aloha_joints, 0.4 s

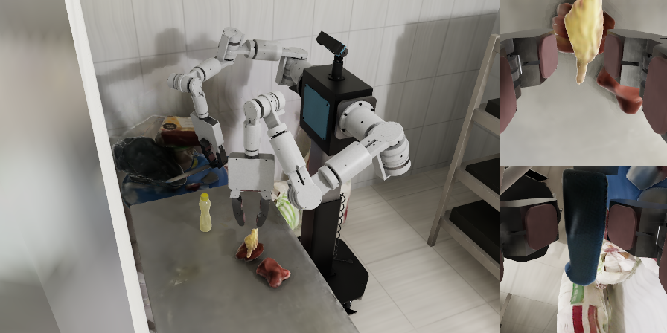R joints 11 92 -14 -40 110 103 16, 471 -213 61, -19 -13 -97, 39 -92 4, 31. L joints -156 -83 127 -99 -61 140 47, 498 340 160, 3 2 -100, -91 42 -1, 53. Camera 909 1477 1232, -28 -78 -56, -94 34 0
[-2.721, -1.453, 2.208, -1.733, -1.068, 2.448, 0.824, 0.52, 0.199, 1.602, -0.239, -0.706, 1.923, 1.794, 0.284, 0.31]

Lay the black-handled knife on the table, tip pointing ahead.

[-2.721, -1.453, 2.208, -1.733, -1.068, 2.448, 0.824, 0.52, 0.135, 1.915, -0.199, -0.398, 1.950, 1.747, 0.615, 0.30]
